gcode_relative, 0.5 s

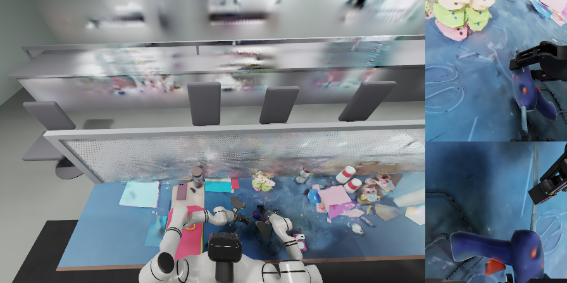R 396 -256 93, 53 13 -84, 66 56 50, 41. L 329 -160 97, 20 -55 -81, -71 -66 27, 5. Camera -64 28 1316, 66 4 -75, 5 -100 -2

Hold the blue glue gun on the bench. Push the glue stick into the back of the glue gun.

T1 G91 G1 X0.0 Y-0.1 Z0.0 A0.0 B0.0 C0.0 S0.0
T2 G91 G1 X9.1 Y-9.2 Z-0.5 A0.0 B0.0 C0.0 S0.0
